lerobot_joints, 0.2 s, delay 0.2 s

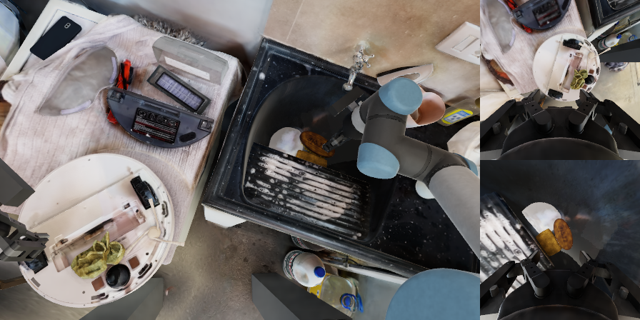R joints -200 -67 112 -135 -90 -57, 560 -365 170, 1 0 -100, 60 -80 0, 85. L joints -204 -116 115 -89 -90 18, 333 305 435, -1 1 -100, -67 -74 0, 85. Camera 311 17 935, 23 -12 -97, -3 -99 12
{"right_j1.pos": -199.9, "right_j2.pos": -67.2, "right_j3.pos": 111.5, "right_j4.pos": -134.6, "right_j5.pos": -89.8, "right_j6.pos": -56.6, "right_grip.pos": 100, "left_j1.pos": -204.2, "left_j2.pos": -115.8, "left_j3.pos": 115.3, "left_j4.pos": -88.9, "left_j5.pos": -89.7, "left_j6.pos": 18.3, "left_grip.pos": 100}

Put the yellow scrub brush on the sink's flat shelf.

{"right_j1.pos": -199.0, "right_j2.pos": -54.8, "right_j3.pos": 110.2, "right_j4.pos": -145.4, "right_j5.pos": -89.9, "right_j6.pos": -75.4, "right_grip.pos": 100, "left_j1.pos": -204.2, "left_j2.pos": -115.8, "left_j3.pos": 115.3, "left_j4.pos": -88.9, "left_j5.pos": -89.7, "left_j6.pos": 18.3, "left_grip.pos": 100}
